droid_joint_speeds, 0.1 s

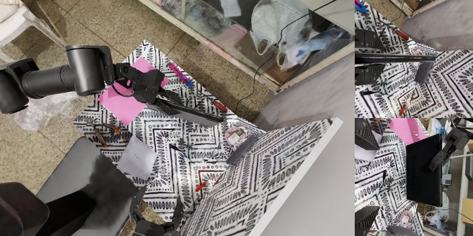R joints 69 -10 -47 -158 -33 35 27, 260 -342 214, 76 22 -61, 28 -96 -1, 108. L joints -57 1 -54 -72 18 54 -35, 525 -219 193, 19 -69 -70, -96 -28 1, 29. Camera 388 -315 861, 15 11 -98, 55 -83 0

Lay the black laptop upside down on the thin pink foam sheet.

[0.00, 0.00, 0.00, 0.00, 0.00, 0.00, 0.00, 0.00, -0.96, 0.01, -1.38, 0.78, 2.04, -0.80, 0.80, 0.76]
